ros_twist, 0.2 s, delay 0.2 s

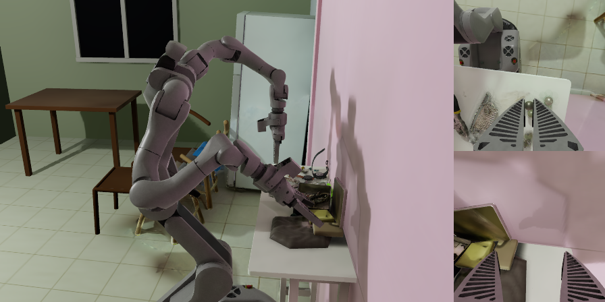R 324 -314 142, 77 3 -63, 3 -100 -2, 119. L 275 379 62, 1 0 -100, 3 100 0, 15. Base. Camera 27 -1571 821, 0 94 -34, 100 -1 0

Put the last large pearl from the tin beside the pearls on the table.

right_twist: {linear: {x: 0.000, y: 0.000, z: 0.000}, angular: {x: 0.00, y: 0.00, z: 0.00}}
right_gripper: {position: 0.119}
left_twist: {linear: {x: -0.004, y: -0.001, z: -0.061}, angular: {x: 0.00, y: 0.00, z: 0.00}}
left_gripper: {position: 0.011}
cmd_vel: {linear: {x: 0.000, y: 0.000}, angular: {z: 0.00}}
